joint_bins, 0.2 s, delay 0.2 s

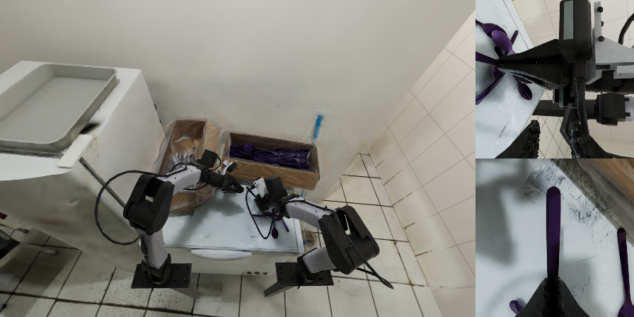R joints 24 84 34 -3 -8 -10, 302 -109 106, 49 36 -80, 59 -80 0, 6. L joints -23 107 68 -24 65 -11, 294 -25 198, -20 -90 -38, -37 -29 88, 24. Camera -116 12 940, 62 -3 -79, -1 -100 3

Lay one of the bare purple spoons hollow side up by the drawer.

146 120 115 134 133 133 0 126 133 138 114 119 152 64
